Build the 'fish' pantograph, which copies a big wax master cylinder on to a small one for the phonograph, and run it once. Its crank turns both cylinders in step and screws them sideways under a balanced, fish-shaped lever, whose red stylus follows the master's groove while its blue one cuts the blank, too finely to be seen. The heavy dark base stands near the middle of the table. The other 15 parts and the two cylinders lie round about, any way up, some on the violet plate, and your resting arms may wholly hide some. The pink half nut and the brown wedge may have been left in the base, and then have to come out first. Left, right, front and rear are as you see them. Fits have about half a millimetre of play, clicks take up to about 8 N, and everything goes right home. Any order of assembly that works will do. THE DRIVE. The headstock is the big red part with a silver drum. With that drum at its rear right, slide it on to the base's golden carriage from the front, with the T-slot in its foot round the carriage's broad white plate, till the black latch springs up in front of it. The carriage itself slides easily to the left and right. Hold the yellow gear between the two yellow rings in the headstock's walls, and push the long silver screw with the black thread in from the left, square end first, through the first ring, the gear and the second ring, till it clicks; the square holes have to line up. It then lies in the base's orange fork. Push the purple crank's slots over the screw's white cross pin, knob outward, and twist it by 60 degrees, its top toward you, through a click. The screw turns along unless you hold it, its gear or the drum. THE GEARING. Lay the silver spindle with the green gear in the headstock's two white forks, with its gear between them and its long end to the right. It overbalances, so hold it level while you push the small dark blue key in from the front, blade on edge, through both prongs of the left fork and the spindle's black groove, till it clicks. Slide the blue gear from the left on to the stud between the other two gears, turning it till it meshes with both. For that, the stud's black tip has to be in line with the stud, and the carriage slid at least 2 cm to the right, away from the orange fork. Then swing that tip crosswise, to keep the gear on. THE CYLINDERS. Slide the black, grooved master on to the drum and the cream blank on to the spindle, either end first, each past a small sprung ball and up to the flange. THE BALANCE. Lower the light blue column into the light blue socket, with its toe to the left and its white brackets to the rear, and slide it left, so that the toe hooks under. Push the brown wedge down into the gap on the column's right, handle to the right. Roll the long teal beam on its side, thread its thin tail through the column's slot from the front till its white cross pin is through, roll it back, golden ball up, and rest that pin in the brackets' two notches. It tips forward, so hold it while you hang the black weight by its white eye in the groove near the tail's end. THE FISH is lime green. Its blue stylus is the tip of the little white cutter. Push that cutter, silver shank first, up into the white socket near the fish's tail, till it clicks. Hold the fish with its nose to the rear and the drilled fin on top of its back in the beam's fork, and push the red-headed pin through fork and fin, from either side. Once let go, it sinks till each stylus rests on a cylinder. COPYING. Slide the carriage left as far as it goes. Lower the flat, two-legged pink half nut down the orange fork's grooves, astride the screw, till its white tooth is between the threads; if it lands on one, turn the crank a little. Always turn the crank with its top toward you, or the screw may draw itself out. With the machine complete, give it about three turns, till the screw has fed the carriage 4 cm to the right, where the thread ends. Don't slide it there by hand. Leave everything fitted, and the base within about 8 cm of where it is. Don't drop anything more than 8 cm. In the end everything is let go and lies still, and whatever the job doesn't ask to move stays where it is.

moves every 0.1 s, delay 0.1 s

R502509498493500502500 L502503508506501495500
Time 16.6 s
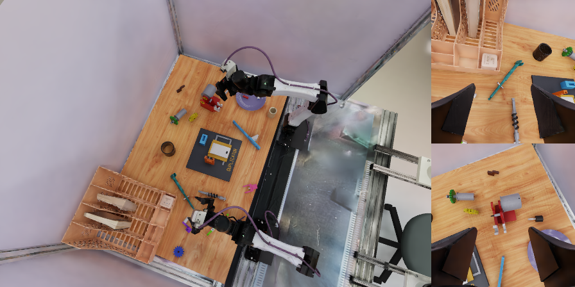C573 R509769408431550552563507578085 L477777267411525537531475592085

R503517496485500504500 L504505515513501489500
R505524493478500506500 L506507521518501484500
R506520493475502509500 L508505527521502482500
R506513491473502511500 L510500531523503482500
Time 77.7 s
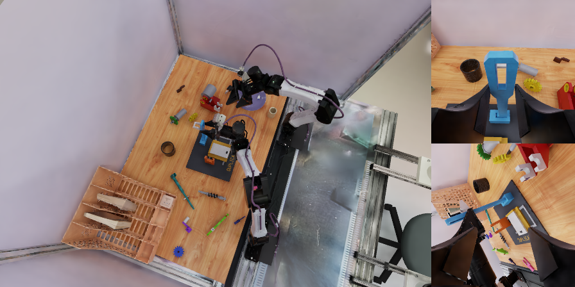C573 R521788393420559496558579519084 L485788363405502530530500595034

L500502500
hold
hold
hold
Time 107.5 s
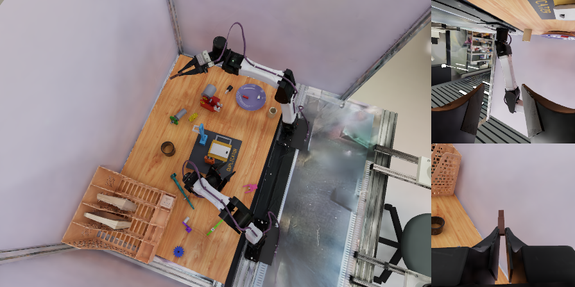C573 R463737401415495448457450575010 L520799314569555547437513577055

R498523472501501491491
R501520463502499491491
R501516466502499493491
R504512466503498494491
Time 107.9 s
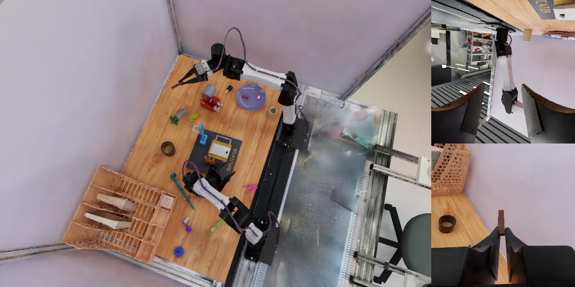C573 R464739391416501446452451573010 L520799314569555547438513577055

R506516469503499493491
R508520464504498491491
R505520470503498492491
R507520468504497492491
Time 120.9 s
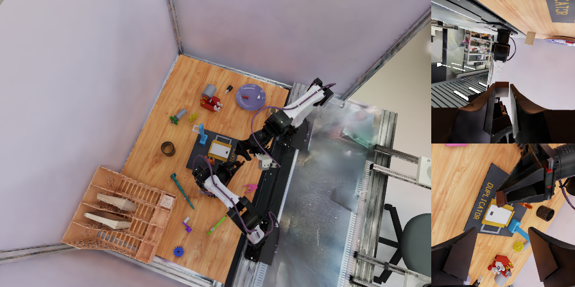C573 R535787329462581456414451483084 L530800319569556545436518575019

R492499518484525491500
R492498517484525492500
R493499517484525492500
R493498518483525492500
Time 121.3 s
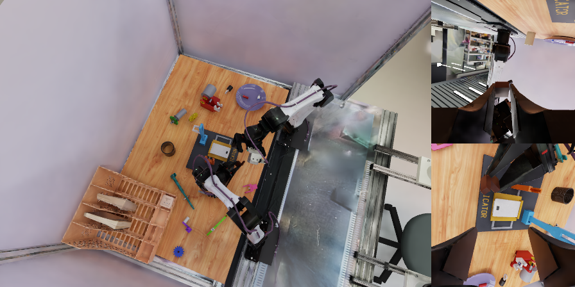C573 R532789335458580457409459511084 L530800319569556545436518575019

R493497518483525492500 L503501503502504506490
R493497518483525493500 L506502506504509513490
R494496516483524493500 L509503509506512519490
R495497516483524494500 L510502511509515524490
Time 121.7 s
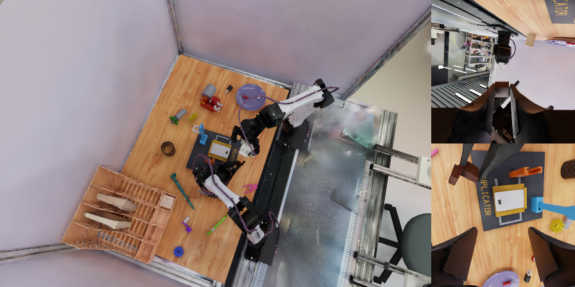C573 R530791342454579459413469538084 L531801319568559543438516577019

R495496516482524494500 L508502511511515526490
R494496517482524494500 L505500512512515527490
R494495516482524495500 L503498515513514528490
R494495516482524495500 L502498516513514528490
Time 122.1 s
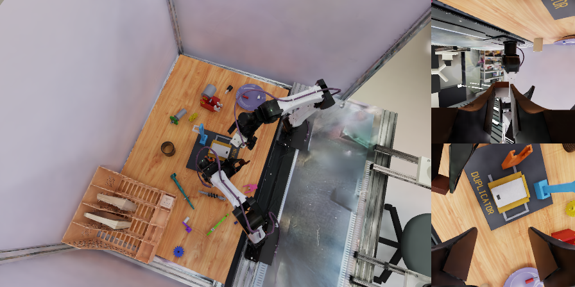C573 R528792348450577461424482562084 L534801322561569538448500585020

R495495515482524495500 L501496518513513529490
R495493516481524496500 L500495519514513529490
R494493516481524496500 L499492521515513529490
R494493516481524497500 L498490523516513529490
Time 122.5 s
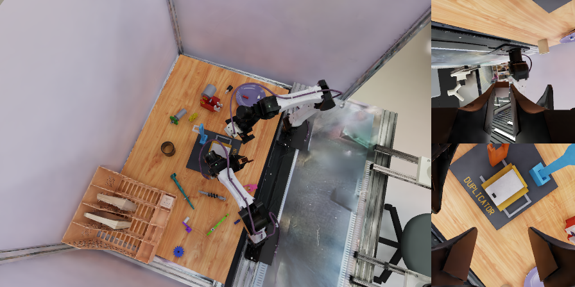C573 R527793353445575464441496581084 L537800325550579537461483590020

R494493516481524497500 L496487525516512529490
R495493516481523497500 L496485526517511529490
R495492516481523498500 L496481528518510530490
R494491516481523498500 L496477529519510530490
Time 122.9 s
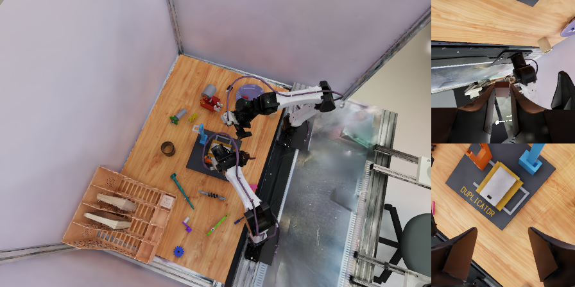C573 R525794359440573467464512592084 L539798330536584540478466591020

R494491516481523499500 L494474532520509530490
R494490517481523499500 L492473534521508530490
R495490517481523499500 L487477536520507531490
R495490518481523500500 L484480539520507531490
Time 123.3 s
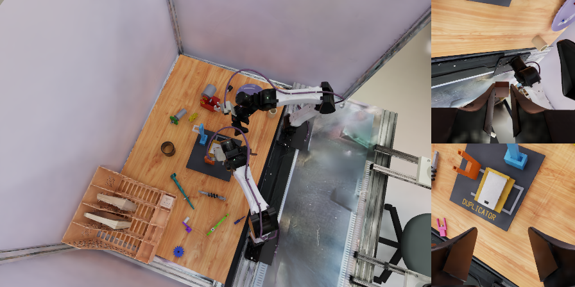C573 R524794364436571471488527595084 L540793336521585548495452588020

R495489518481523500500 L478484543520506532490
R495489518480523500500 L474487545519506532490
R495488518480523501500 L467494548518505533490
R495488519480522501500 L462500552517504534490
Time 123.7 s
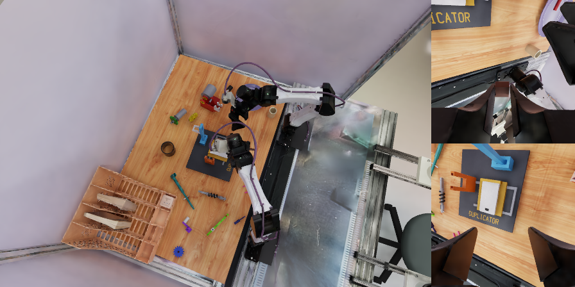C573 R523794370432569476512543590084 L537790343504582557514443581020

R496488519481522502500 L458507554515503534490
R496487520481522502500 L457510554514502535490
R497488520481522503500 L456507553514501535490
R497487521481522503500 L456502553514500536490
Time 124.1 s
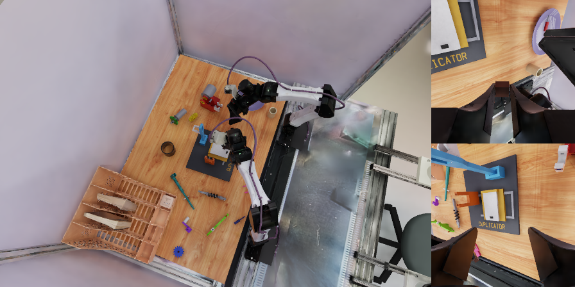C573 R522793377428567482533556576084 L529795353486577563532443576020

R497487522481522503500 L456500551514499536490
R497486522480522504500 L455499549513498536490
R498486522480522504500 L456497546512496536490
R499486523481521505500 L456495543512495536490
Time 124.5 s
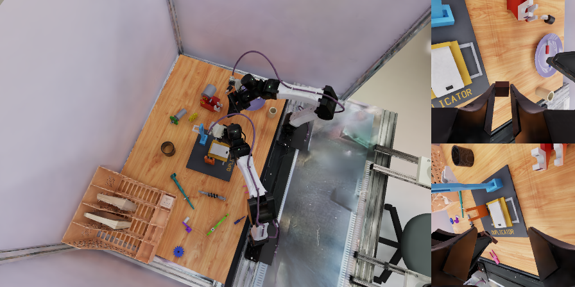C573 R521793384425565488549567555084 L519800363467567567548450573020

R499485521482519505500 L457493540511493536490
R499485520484518505500 L458491537511492535490
R500487516486515505500 L458490532510490535490
R500487514488513505500 L459489528509489534490
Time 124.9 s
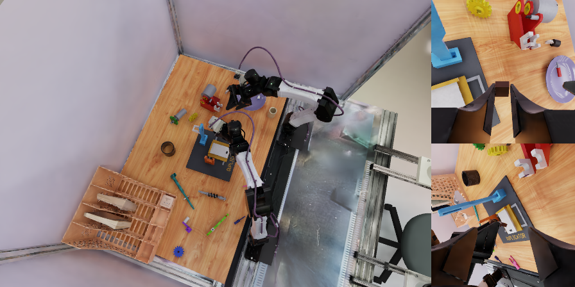C573 R521791390422563494558575532084 L509804371449553567558463573020

R501488509492508505500 L461487523508487534490
R500489506495504505500 L464487519508485533490
R500490503498501504500 L466486513508483532490
R500491502499500504500 L468486509508482531490
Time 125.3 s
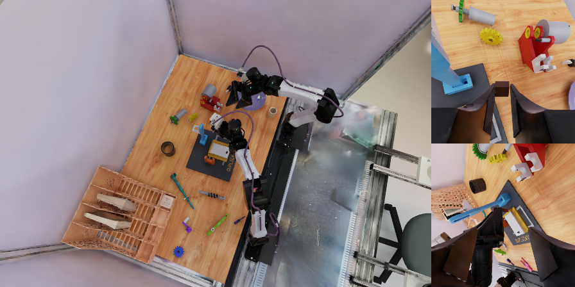C573 R521790393421561496560578520084 L500807375432537563560480577020

R500491502500500503500 L471487501507480529490
R500492502500500503500 L474488496506479527490
R500492502501500503500 L481486495507482521490
R500493501501500503500 L486487493507483517490
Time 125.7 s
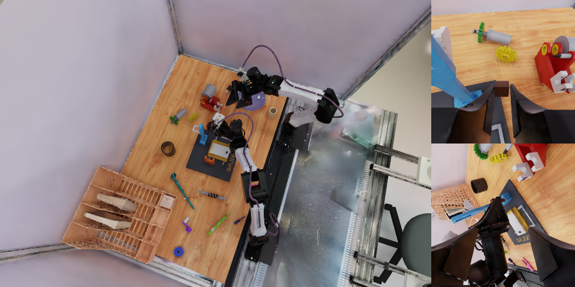C573 R521790393421561496559579519084 L492810375417520552552495585020

R500495500 L490487492507485514490
R499498500 L492488492507486512490
L495491494507488510490
L496493494507490508490
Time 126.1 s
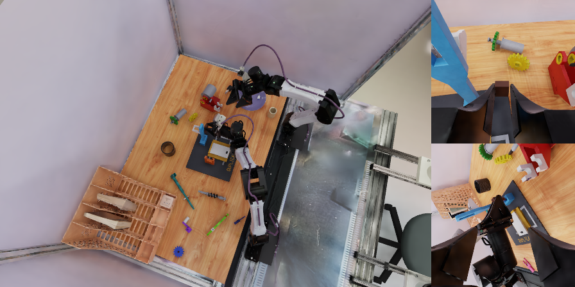C573 R521788393419558496557580520084 L489810373410510543543501590020

L498494494506490507490
R500502500 L498495493506490507490
R500502500 L499497493506491506490
R500502500 L501498496506493505490
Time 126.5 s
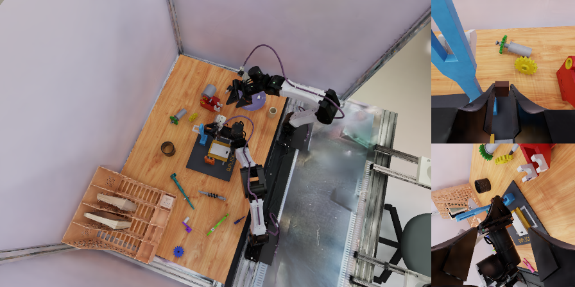C573 R521788393419558496556580520084 L487810371407505536536503593020

L501496498506495504490
R500502500 L502495499506496503490
L502496500506497502490
L503496501505497502490
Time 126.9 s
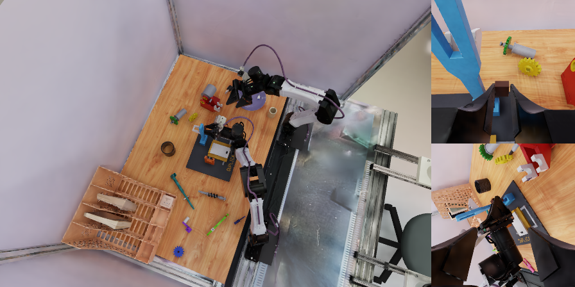C573 R521788393419558496556580520084 L487810370406503533533504594020

L503497501505498502490
L503497501505498502490
L502497501505499501490
L500496500504499501490
